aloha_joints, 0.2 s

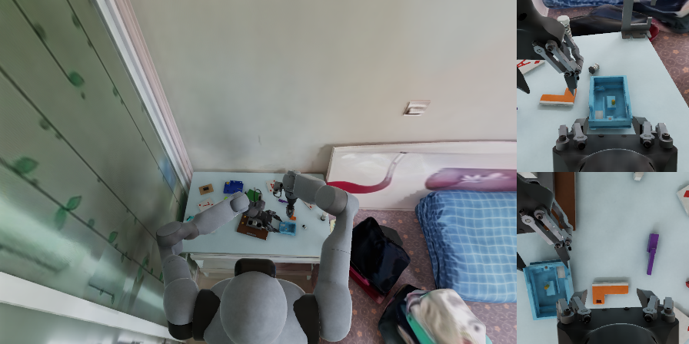R joints 40 81 -119 63 73 -33 -45, 568 -156 38, -1 -5 -100, 97 -23 0, 74. L joints 2 -64 52 -70 -29 13 50, 482 -96 29, -10 -70 -71, -99 14 1, 63. Camera -103 -24 1396, 56 3 -83, 3 -100 -2
[0.042, -1.113, 0.912, -1.214, -0.512, 0.230, 0.865, 0.70, 0.696, 1.406, -2.071, 1.097, 1.276, -0.582, -0.794, 0.83]

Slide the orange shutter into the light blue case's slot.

[0.042, -1.113, 0.912, -1.214, -0.512, 0.230, 0.865, 0.54, 0.697, 1.405, -2.074, 1.099, 1.280, -0.581, -0.791, 0.83]
